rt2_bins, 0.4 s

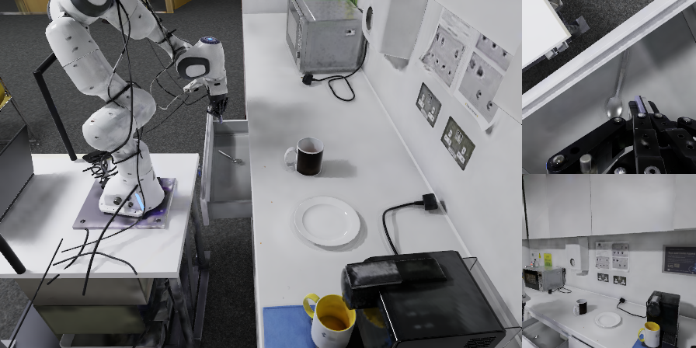R 254 339 -16, 2 4 -100, 51 86 4, 0. Camera 409 -950 819, 1 75 -66, 100 -1 0

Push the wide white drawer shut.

0 72 151 114 120 116 211 255
